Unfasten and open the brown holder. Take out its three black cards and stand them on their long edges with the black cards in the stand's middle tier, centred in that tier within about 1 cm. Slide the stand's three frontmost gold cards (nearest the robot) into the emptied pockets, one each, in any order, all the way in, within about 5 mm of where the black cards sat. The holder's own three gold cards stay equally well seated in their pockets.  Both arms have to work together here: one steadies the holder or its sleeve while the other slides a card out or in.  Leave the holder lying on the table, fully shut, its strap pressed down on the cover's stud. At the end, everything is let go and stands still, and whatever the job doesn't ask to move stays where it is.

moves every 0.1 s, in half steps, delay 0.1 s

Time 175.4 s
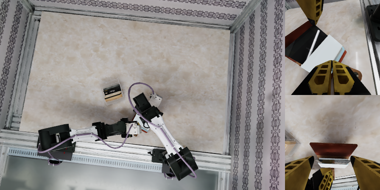C579 R504840295498599516591508459085 L492852278576562517509516402000

R464456573555476485500 L428434523500492486500
R472458572553484486500 L445408531502490469500
R476462571551486486500 L461390531503492459500
R476464569549486486500 L467386528505494455500
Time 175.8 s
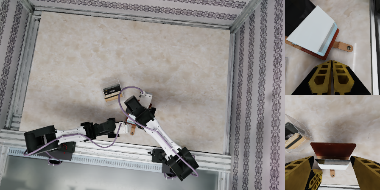C579 R495837299494595532596513477085 L473856279567572517512513402000

R476468567546486484500 L467392526505494457500
R476470565546486484500 L463396525505496459500
R474470566548486484500 L459398525505496459500
R474468566549486486500 L457402525505496461500
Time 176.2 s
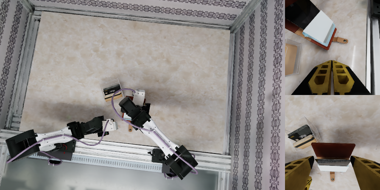C579 R488836303491590543599514492085 L461850282571568519518509402000

R466468554549486488500 L454406522507498461500
R459468543551488488500 L452410520510500465500
R456468534549488490500 L450416518510502467500
R451468530551488492500 L456430534510504469500
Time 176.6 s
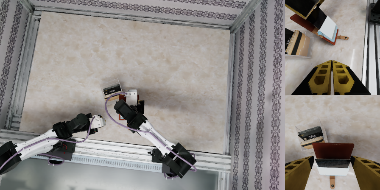C579 R480836305486584553599511509085 L448845285575562523526504404000

R449468528550490494500 L459450545511506471500
R455468526548492494500 L470460548513508474500
R453468524546492496500 L478460553517514474500
R455466524546492496500 L485458560523516471500
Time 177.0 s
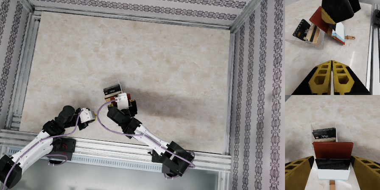C579 R470837303480576562597506524085 L437845292576560525534497406000

R456466523546494498500 L486458568527514471500
R469466524538500499500 L503440560535516472500
R489466527531506502500 L511430561543518471500
R504464530525512503500 L512424569547516472500
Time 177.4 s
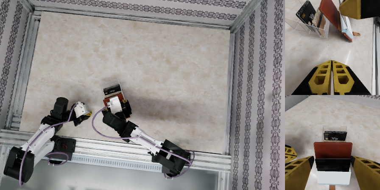C579 R463837302474569568593500536085 L430852295577561519535485407000

R510466529523516503500 L505426578547510474500
R514468529521516504500 L508424580550510478500
R514470529521516504500 L509420577552510480500
R513470527520516502500 L511422575550508480500
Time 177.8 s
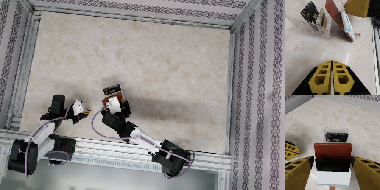C579 R462837303473567569593500536085 L428853298580558518533483407000

R515472526518516502500 L509426571546508482500
R515478520514514500500 L506430570544506483500
R514484516512512499500 L506430570544506485500
R513490510508508497500 L506432568544506485500
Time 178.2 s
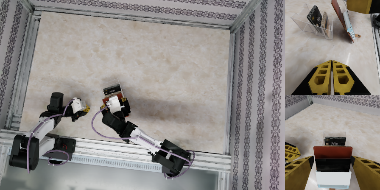C579 R462834305474563574594500533085 L427853301581556518533483407000

R509496505504506498500 L508432564545506487500
R506500501 L509432561545506487500
R504502500 L511430559545506487500
R502504498 L511432557545506487500
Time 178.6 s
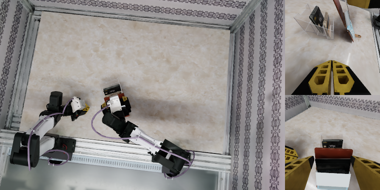C579 R463833306477560577596499529085 L427853302582555518532483407000

R500504498 L511432557543506487500
R500504498 L511432557543504489500
R500504498 L510440551539504489500
R500504498 L506454536531502492500
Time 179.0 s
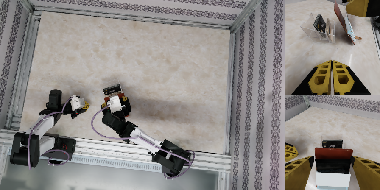C579 R463833306477560577596499529085 L427850306583551521531489405000

R500504498 L505468524522502495500
R500502498 L502480516514500498500
L501490510508500499500
R500504498 L500498504
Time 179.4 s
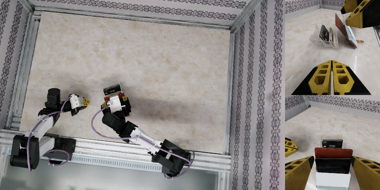C579 R463833306477560577596499529085 L428845309585546525529498404000

R500502498
hold
L500504498
L500504498
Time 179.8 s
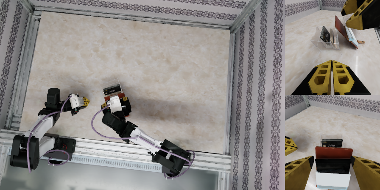C579 R464833306478561576596498529085 L428844310585545526529500404000

L500504498
L500504498
L500504498
L498504498
L500504498
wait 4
R511498493500506500500
R524500483498514500500
R535502476498522500500
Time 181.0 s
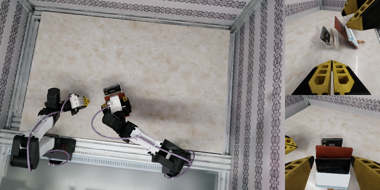C579 R464834305478562576596498529085 L428844310585545526529500404000

R547500472500528500500
R559496473500534500500
R570494475500538498500
R578496477498542496500
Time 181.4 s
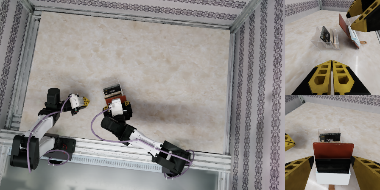C579 R466835301484564575598499521085 L428844310585545526529500404000

R584498476496544497500
R584498478492546497500
R584496478490546497500
R584498482486546498500
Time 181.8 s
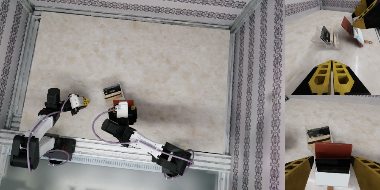C579 R474837298498569572600500503085 L428844310585546526529500404000

R587504484482546498500
R583506486480542498500 L511496473500500504500
R577510487478536499500 L522488445501500508500
R571512485478532499500 L531482422501500512500
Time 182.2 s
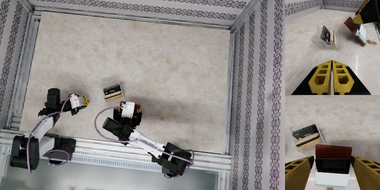C579 R482838296510575565599501484085 L429844308585546527530501405000

R555508485483522496500 L521490439499496508500
R545510491482518498500 L515502442491492511500
R540514495478518501500 L514512436488488516500
R542518501472520503500 L525504420490490517500
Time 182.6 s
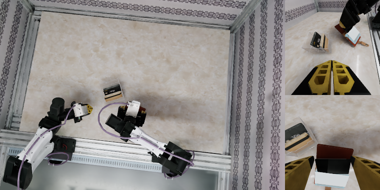C579 R487839296515581557596501474085 L434839298584548526527506404000

R536516498478516501500 L512502446493488513500
R534522496476514501500 L516518466492482517500
R534530494470516502500 L529528476490478521500
R538532497468516502500 L545520470496484519500
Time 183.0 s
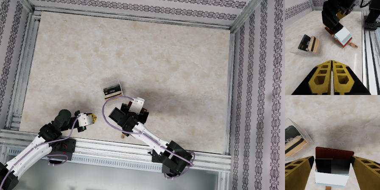C579 R490841298514587547594503466085 L440837286582552524524507403000

R536532496468516502500 L558512493501480512500
R533530490470512504500 L573492519510476503500
R529530490468510504500 L594474531515478494500
R525524489476508501500 L584454532516482484500
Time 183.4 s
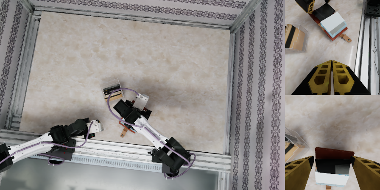C579 R493844300513593534590503457085 L447848278571568520522505403000

R523524489476504501500 L592450531518484480500
R524526485474504501500 L600450524516486480500
R529528488470506504500 L614464512514492484500
R525522487476504501500 L590464513512492484500
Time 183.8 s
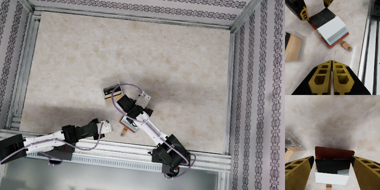C579 R495847301510596525588503453085 L458849278568570524525509404000

R522522485476502501500 L584462514512490482500
R518520484478500501500 L582462512512492482500
R520520483478500501500 L584470508510494487500
R522520483478500499500 L573472507509494489500
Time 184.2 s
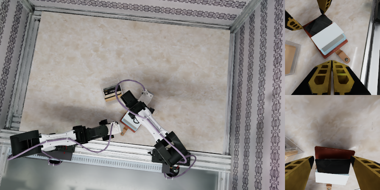C579 R496849302507598517587503450085 L468850278567570527526511404000

R520516481480500498500 L563472508509494489500
R520514481482498498500 L557472507507494487500
R518512482485498496500 L545474509507494489500
R518516482482498498500 L535474508507496489500
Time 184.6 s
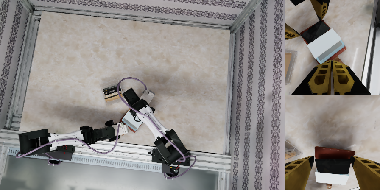C579 R497851302504599513586503449085 L474851277566570528527512405000

R518522484478498501500 L529472509507496487500
R520522483476498501500 L525474507507496489500
R520522483476498501500 L525474507507496489500
R516522482474496503500 L525474507507498489500
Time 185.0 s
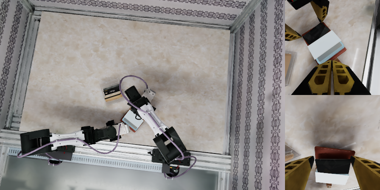C579 R498853303502600507586503449085 L475850278566570529528513405000

R516520480476496503500 L521476508505498489500
R515516478480496500500 L515484504503498492500
R515510476484496498500 L508492503
R513508476486498498500 L504496502
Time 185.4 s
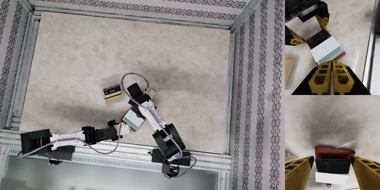C579 R498854304499600502586502449085 L478848278568566531530514405000

R515508476487498495500
R517508476487498495500
R516508480487500495500
R512508482489500495500
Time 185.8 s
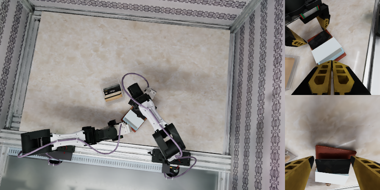C579 R498855303499600500586501450085 L478847278569565531530514406000

R508506487494500497500
R503500494
hold
hold
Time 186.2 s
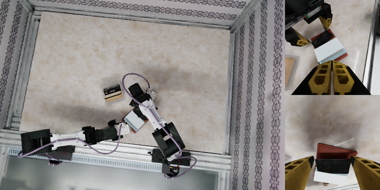C579 R500855301500600496586498450085 L478847278569565531530514406000

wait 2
L509508511
L519514524
L526520535
L527520539
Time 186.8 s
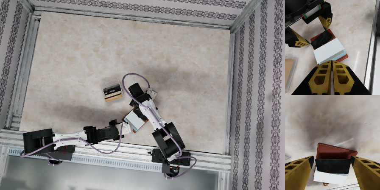C579 R500855301500600496586498450085 L480849280568566532530514406000

L522510530
L516508516502506498500
L513508508502508498500
L509514507502506498500
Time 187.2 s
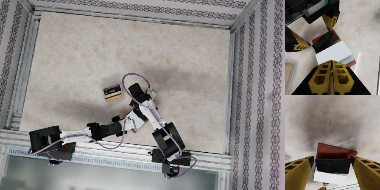C579 R500855301500600496586498450085 L483851284568566533532514406000

L505518505
L502516504
L498518504
L492520503
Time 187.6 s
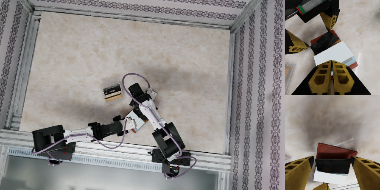C579 R500855301500600496586498450085 L484853285569565532531514406000

L486524502
L480528500
L476534499499504506500
L474534499499504508500
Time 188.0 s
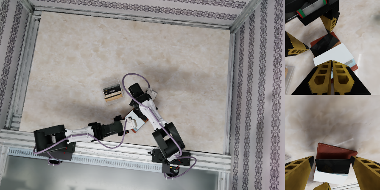C579 R500855301500600496586498450085 L485853285571563533531513406000

L476530499499504508500
L476528499499504508500
L476528499499504508500
L476528499499504508500
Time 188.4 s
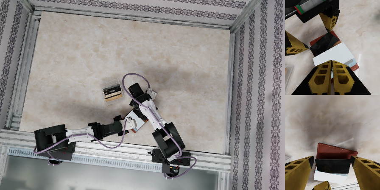C579 R500855301500600496586498450085 L485853285571563532531513406000

L478526499499502508500
L482524498499502508500
L484522498499500508500
L486520498497500508500
